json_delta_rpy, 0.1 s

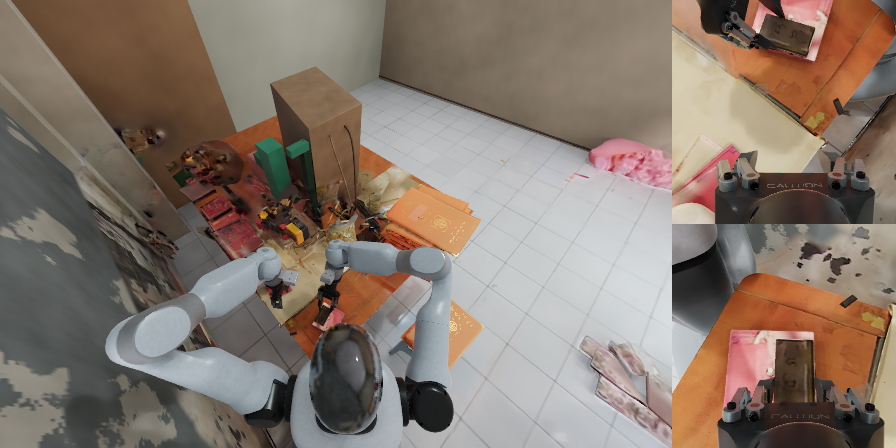R 324 92 34, -45 21 -87, 42 91 0, 45. L 337 251 123, 0 -1 -100, -99 17 0, 69. Camera -49 -1 1111, 62 4 -79, 3 -100 -3

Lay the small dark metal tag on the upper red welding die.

{"right": {"position": {"x": 0.7, "y": -0.8, "z": -0.3}, "grip": 0.32}, "left": {"grip": 0.69}}
